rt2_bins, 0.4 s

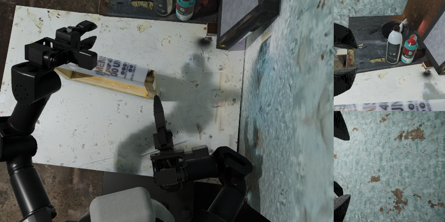R 440 -70 588, 97 20 16, 16 2 -99, 92. L 661 159 480, 57 -35 -75, -75 15 -64, 32. Camera 289 -111 1448, 12 1 -99, 5 -100 0

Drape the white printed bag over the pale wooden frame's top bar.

0 128 128 128 128 128 128 1 36 151 174 112 130 89 165
